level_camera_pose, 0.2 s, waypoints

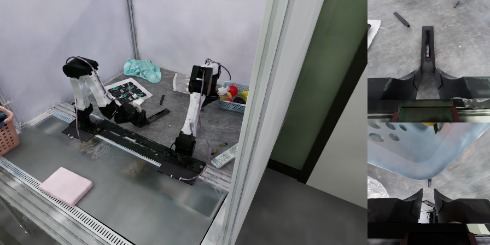R 113 856 1217, -7 100 1, 17 2 -99, 30. L -223 882 1092, 66 38 65, 70 1 -72, 44. Camera 902, 0 64 77, 100 0 0
R528714554493600501517502401030 L444721523566538565570501428044

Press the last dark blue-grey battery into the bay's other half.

R530714553492600499515500401031 L444721523566538565570501428000
